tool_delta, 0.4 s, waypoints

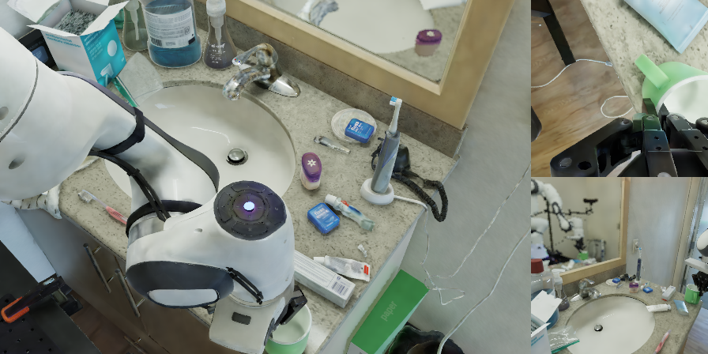R -2 803 320, 4 100 3, 89 -5 45, 6. Camera 874, 0 80 60, 100 0 0

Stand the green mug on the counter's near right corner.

R500500500500500500541
